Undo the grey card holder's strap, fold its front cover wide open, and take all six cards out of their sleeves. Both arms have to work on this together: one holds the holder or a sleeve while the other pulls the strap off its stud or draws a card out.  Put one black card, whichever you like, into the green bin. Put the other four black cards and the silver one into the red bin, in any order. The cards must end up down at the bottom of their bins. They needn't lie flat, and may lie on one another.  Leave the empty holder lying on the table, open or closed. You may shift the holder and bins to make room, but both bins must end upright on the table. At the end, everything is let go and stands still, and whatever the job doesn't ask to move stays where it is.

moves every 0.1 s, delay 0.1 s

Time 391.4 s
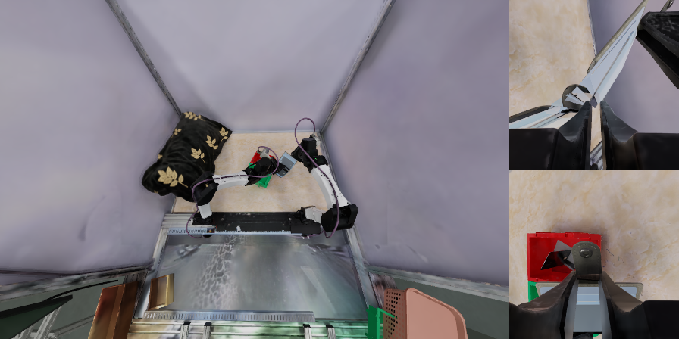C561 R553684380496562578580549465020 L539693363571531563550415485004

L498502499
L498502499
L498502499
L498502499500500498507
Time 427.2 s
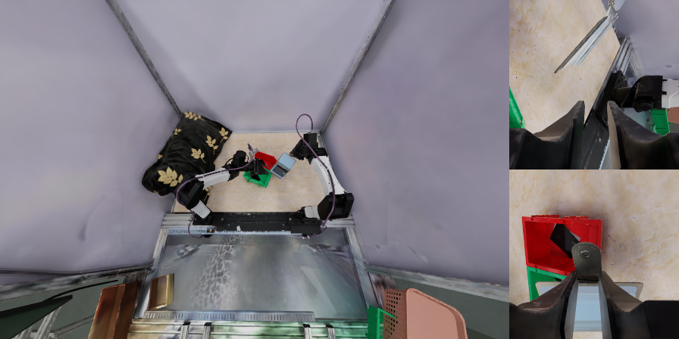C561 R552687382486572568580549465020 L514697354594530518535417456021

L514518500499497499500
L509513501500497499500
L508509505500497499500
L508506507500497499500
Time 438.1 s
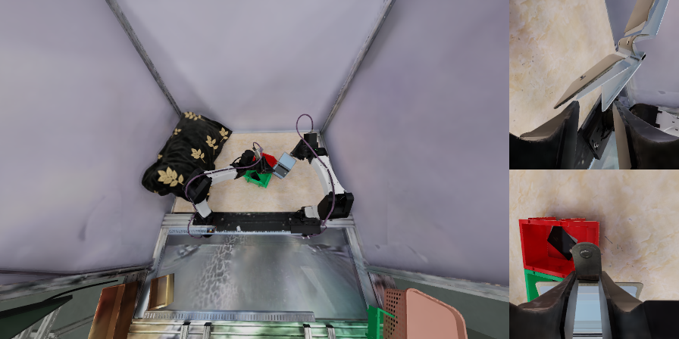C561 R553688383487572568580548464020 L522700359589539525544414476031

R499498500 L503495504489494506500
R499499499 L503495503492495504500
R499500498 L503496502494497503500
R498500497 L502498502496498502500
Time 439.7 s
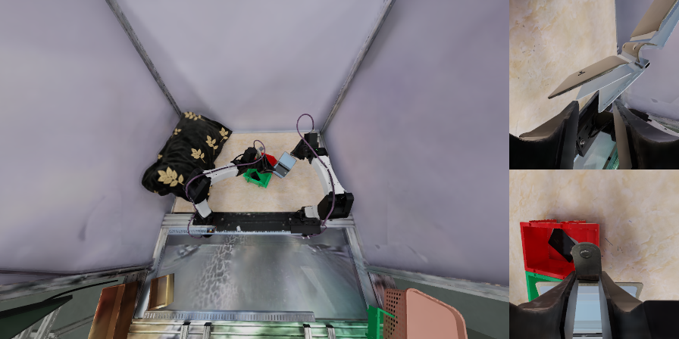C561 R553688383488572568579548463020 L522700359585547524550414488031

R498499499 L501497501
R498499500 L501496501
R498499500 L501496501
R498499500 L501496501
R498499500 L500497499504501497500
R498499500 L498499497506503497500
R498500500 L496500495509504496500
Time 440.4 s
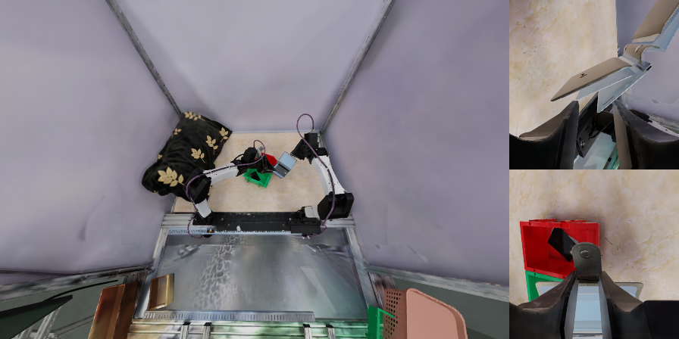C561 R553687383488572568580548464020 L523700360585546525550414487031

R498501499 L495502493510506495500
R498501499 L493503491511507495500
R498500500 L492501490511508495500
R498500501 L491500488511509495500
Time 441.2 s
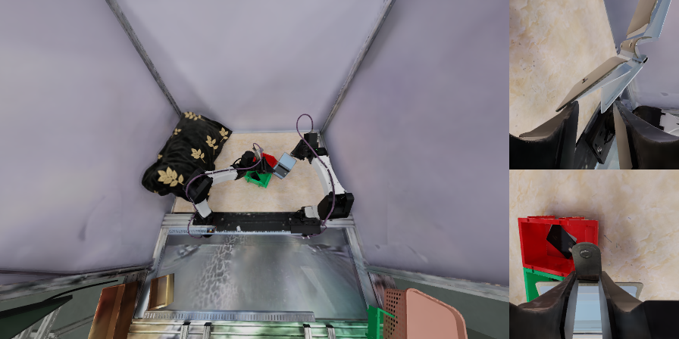C561 R553688382487573567580548464020 L522701359591534526541415468031

R500499502 L493500490503506499500
R500499502 L493500490502506500500
R501500502 L493500490501505500500
L494501490501505501500
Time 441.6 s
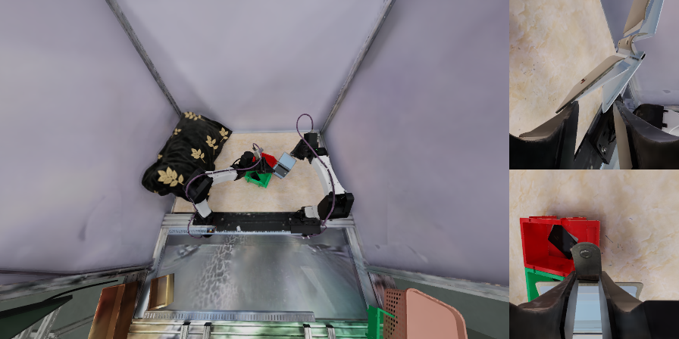C561 R553687383486572568580548464020 L522701359591532525540415465031

L494501490500505501500
L493502490500505501500
L494501490499504501500
L495502491499503501500
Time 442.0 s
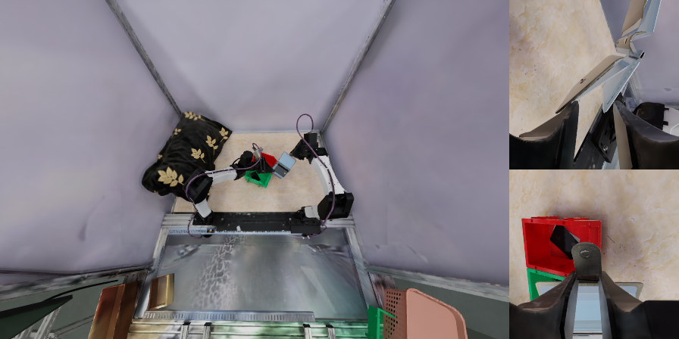C561 R552687383485572568579550464020 L521701359592531524539415463031

R503499501 L496503493
R504499501 L497505496
R505500501 L498507498
R505500501 L498508499498499502500
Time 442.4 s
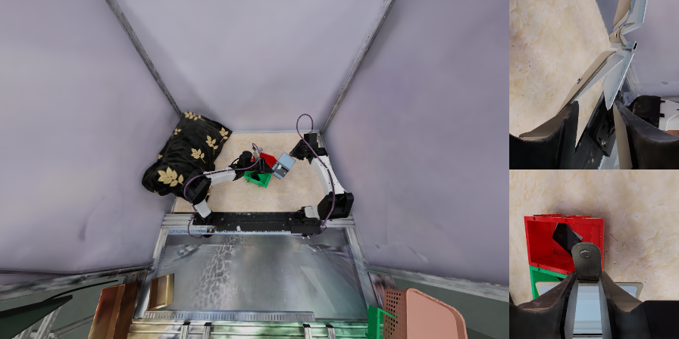C561 R552687383484572568579550464020 L521699357593530522537415461032

R505500501 L498508499498499502500
R505499501 L498508500498499502500
R505499501 L499507500498499502500
R506499502 L499506500
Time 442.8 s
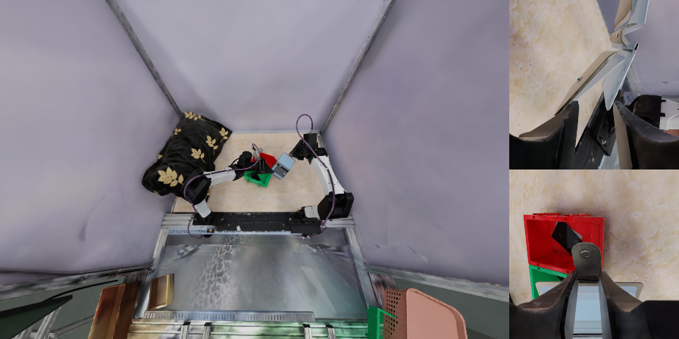C561 R551688382484572567579550465020 L521699357593530522537415462032

R505499502 L499506500
R505499502 L499506500
R504499502 L499506500
R504498502 L499505500
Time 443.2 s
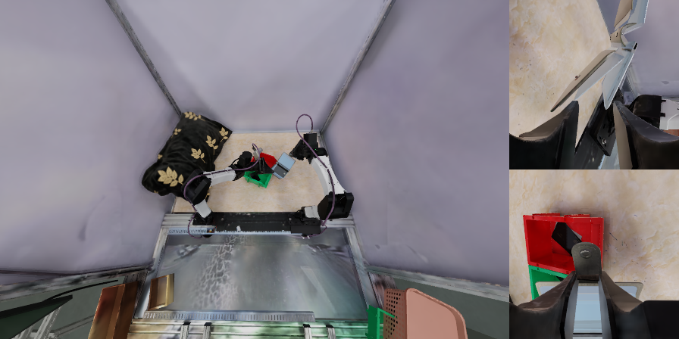C561 R552688382485573567579550464020 L521700357593530522537415462032

R503498502 L499505500
R502498502 L499505500
R502498501 L499505500
R501498501 L499505499
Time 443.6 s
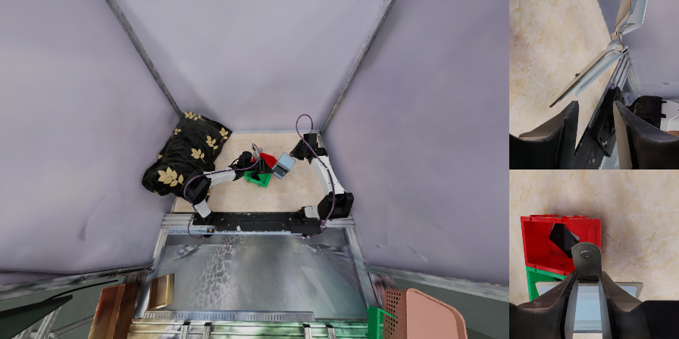C561 R552688382486573567580549464020 L521700357592531523537415462032

R501498501 L499504499
R500498501 L499504499
R500498501 L500503500
R499498501
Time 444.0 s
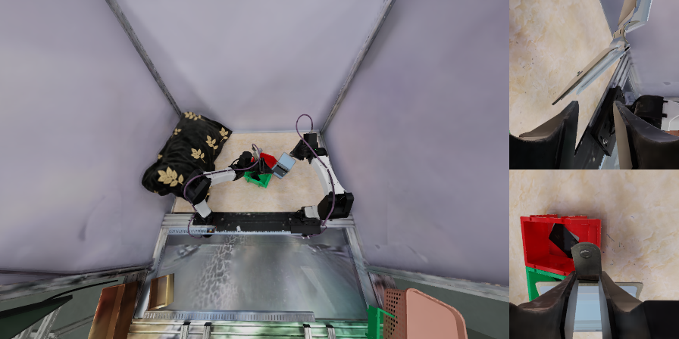C561 R552688382486573567580549464020 L520700357592532522538415463032

R500498501
R500498501
R500498501
R499498501
R499498501 L501502501
R500498501 L501502502
R500498501 L502503502
R500498501 L502503503
R499498501 L503501503
R499498501 L503499503
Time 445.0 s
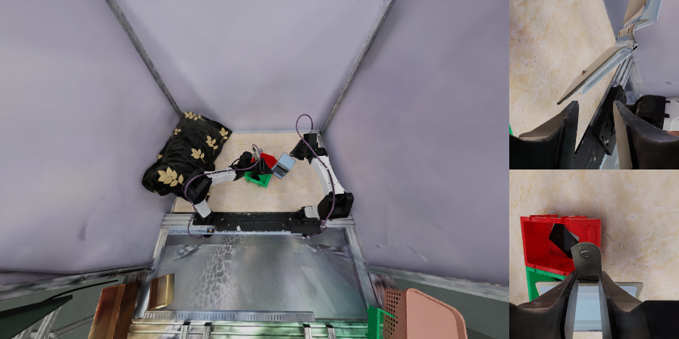C561 R552688382486573567580549464020 L520702357592533522539415464031

R500498501 L503497503
R500498501 L503495503
L503495503
L503495503
L503495503
L503494503
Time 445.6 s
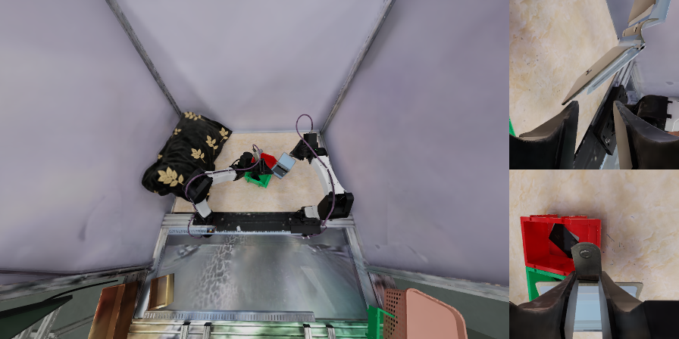C561 R552688382486573567580549464020 L520703357592534522540415465031

L503493503
L502493503
L502495502
L501497501
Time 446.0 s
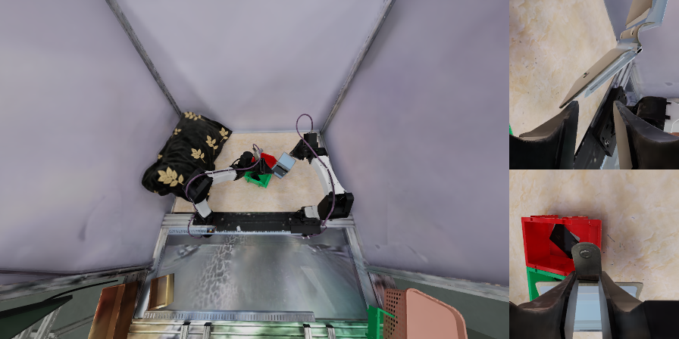C561 R552687383486572568580549464020 L521702358592533522539415464031

hold
hold
hold
hold
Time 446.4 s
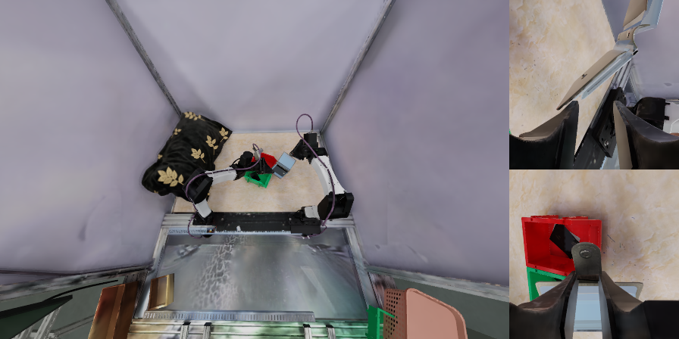C561 R552687383486572568580549465020 L521702358592532522538415463031

hold
L500499499
hold
L501498499
L501498499
L501498499
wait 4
L500500500
L500500501
L500500502
L501500503
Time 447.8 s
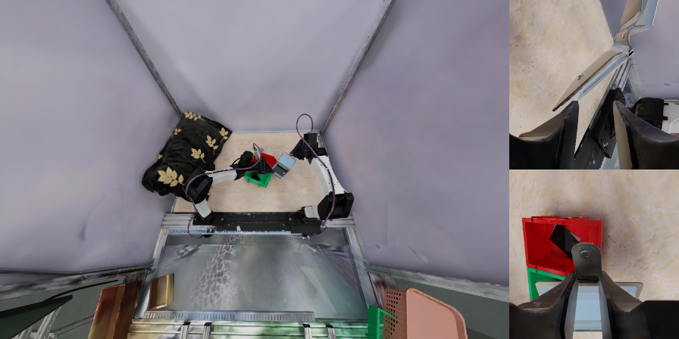C561 R552687383486572568580549465020 L522701358592531522538415463031

L500502502
L500503502
L499505501
L499505501
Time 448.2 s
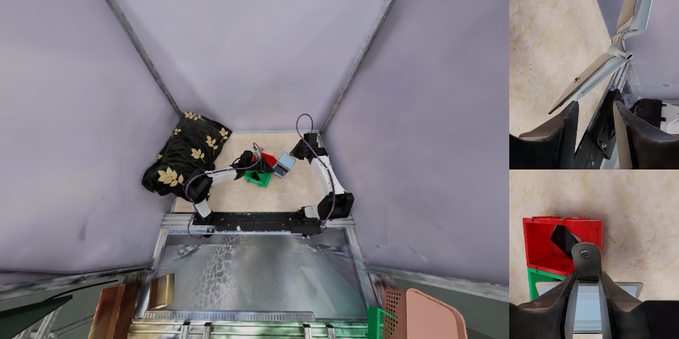C561 R552687383486572568580549465020 L522700358592531522537415462031

L499505501
L499505501
L499505501
L499505500
L499504500
L499503500
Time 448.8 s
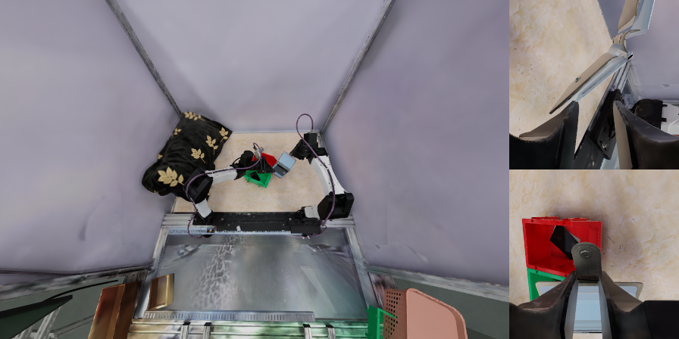C561 R552687383486572568580549465020 L522700358592531522538415463031

L499503500
L499502500
hold
hold
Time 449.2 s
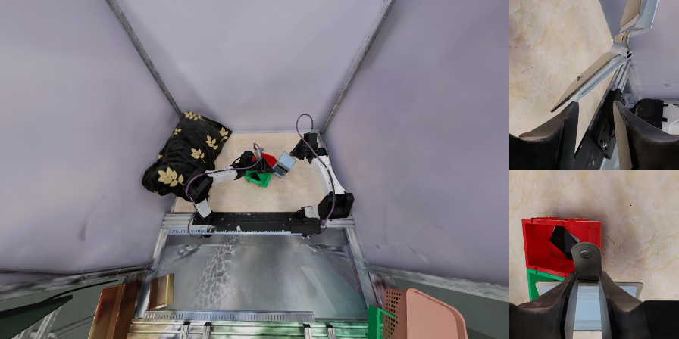C561 R552687383486572568580549464020 L522701358592532522538415463031

L500500498
L500499497
L500497496
L500496496
L500495495
L500493494
L501491493
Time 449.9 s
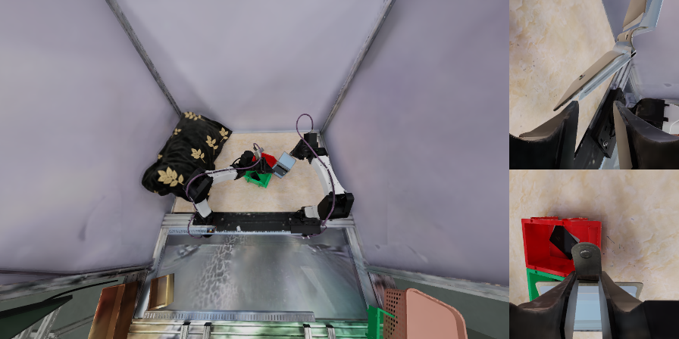C561 R552687383486572568580549464020 L522701358592533522539415464031

L501489492
L500488493
L499488494
L499487496
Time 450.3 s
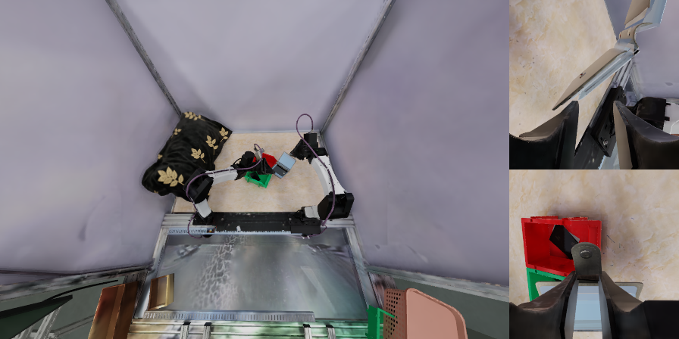C561 R552687383486572568580549464020 L522702357591534521540416465031

L499487496
L499487496
L499486496502500498500
L499488496
L499492497
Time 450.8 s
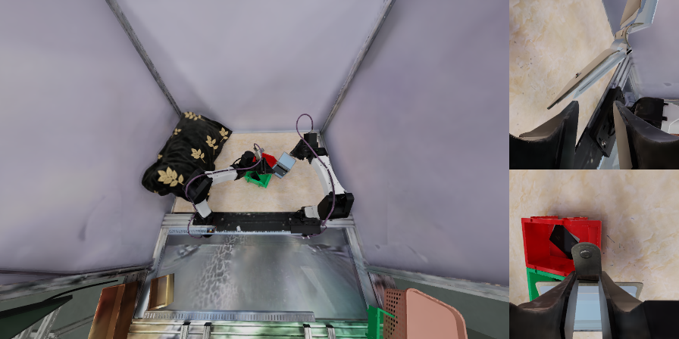C561 R552687383486572568580549464020 L522699356592533522539415463031

L499499498
L499504499
L499505499
L499506499
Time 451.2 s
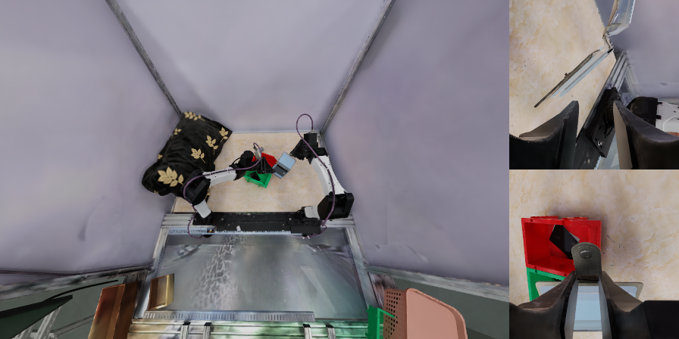C561 R552687383486572568580549464020 L522697356592531522538415462031

L499505499
L500504500
L500502500
hold
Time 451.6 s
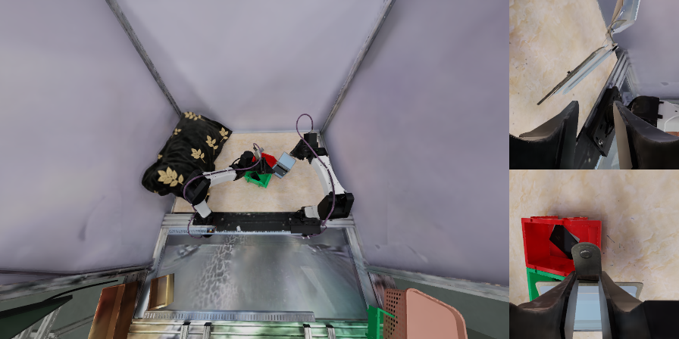C561 R552687383486572568580549464020 L522698356592532522539415463031

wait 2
R501496497504503498490 L500505502503502498500
R502493494508505497490 L499508504507504497500
R504489491512508495490 L498511506510507495500
R504486489515509494490 L499510508514509494500
R505484492516511494490 L500508510516510493500
R507486494516512493490 L499505512517510492500
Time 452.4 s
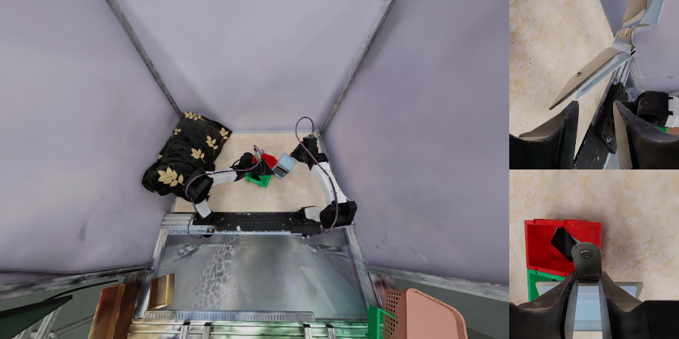C561 R552684378492564576580549467020 L522703356594529519535417456031

R508489495516513493490 L500502513518510491500
R507489494516513493490 L500502513519511491500
R507489493516513494490 L501502513519511491500
R507488493516514494490 L501500514520511491500
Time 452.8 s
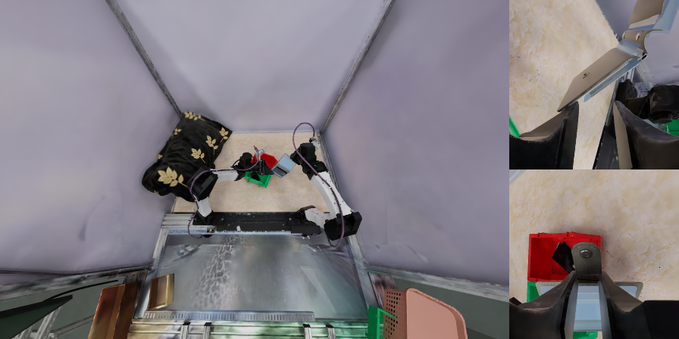C561 R552681374502553585581548467020 L522706358597522513526421444031

R506488493516514494490 L501499516520510491500
R506488492516514494490 L502496517521510490500
R506488492517514495490 L504493519522510490500
R507488491517515495490 L505490519522510489500
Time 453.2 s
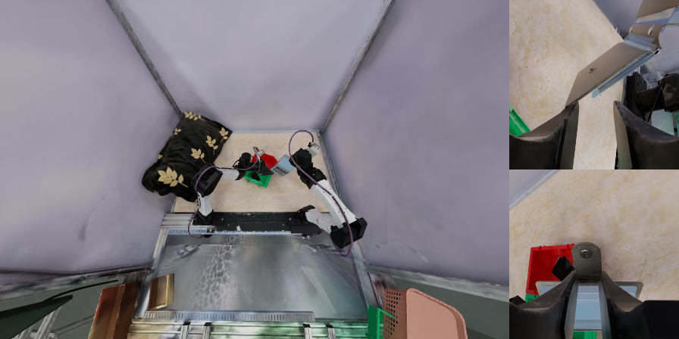C561 R552678371512540591582548468020 L522709361598516507517427434031

R506488495516513495490 L505488520521509489500
R504489499514511494490 L503487520520507489500
R503490502512509495490 L502487519518505489500
R504493503508507495490 L501488514514503491500
